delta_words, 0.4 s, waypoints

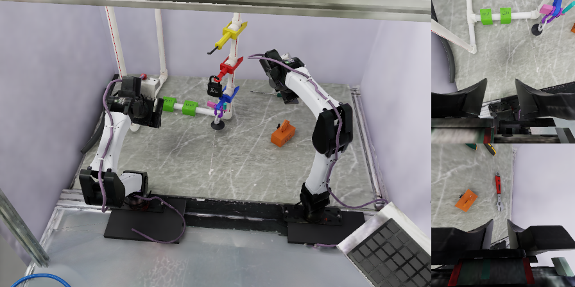R 295 898 1043, 51 65 57, 81 -59 -5, 35. L -237 934 966, 22 69 69, 95 1 -31, 69. Camera 1165, -1 74 68, 100 1 0

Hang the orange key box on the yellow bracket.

R left 28 down 41 away 6 tipaway 31 cw 19 tipleft 10 close 1 L right 0 tipaway 0
